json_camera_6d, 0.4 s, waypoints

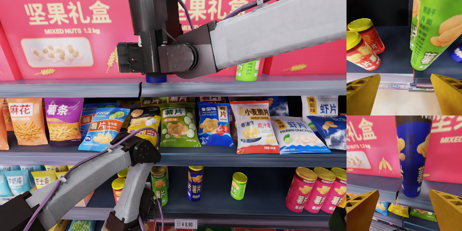R -64 -150 429, -20 -33 92, 98 -6 19, 92. L -122 377 709, 0 14 99, 100 1 -1, 93. Camera 385, -2 -91 -40
{"right": {"position": [-0.064, -0.150, 0.429], "rotation": [0.004, -0.940, -0.341, 0.980, -0.063, 0.186], "gripper": 0.092}, "left": {"position": [-0.122, 0.377, 0.709], "rotation": [0.013, -0.990, 0.142, 1.000, 0.012, -0.005], "gripper": 0.093}}

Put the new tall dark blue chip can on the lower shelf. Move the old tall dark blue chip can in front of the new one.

{"right": {"position": [-0.045, -0.202, 0.405], "rotation": [-0.041, -0.934, -0.354, 0.975, -0.115, 0.191], "gripper": 0.093}, "left": {"position": [-0.075, 0.374, 0.702], "rotation": [0.006, -1.000, 0.002, 1.000, 0.006, 0.017], "gripper": 0.093}}
